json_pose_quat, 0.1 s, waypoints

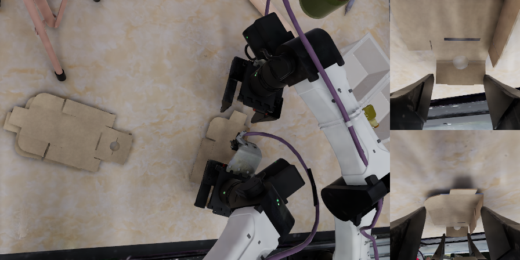R 382 -67 51, -13 2 -99, -31 -95 2, 76. L 179 -7 34, 4 0 -100, -31 -95 -1, 70. Camera 302 199 703, 5 -24 -97, -1 -97 24
{"right": {"position": [0.382, -0.067, 0.051], "rotation": [0.000, -0.985, 0.158, 0.064], "gripper": 0.076}, "left": {"position": [0.179, -0.007, 0.034], "rotation": [0.001, -0.987, 0.156, -0.021], "gripper": 0.070}}

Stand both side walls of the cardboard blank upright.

{"right": {"position": [0.384, -0.067, 0.053], "rotation": [0.009, -0.985, 0.161, 0.057]}, "left": {"position": [0.179, -0.002, 0.069], "rotation": [-0.011, -0.985, 0.154, -0.081], "gripper": 0.066}}
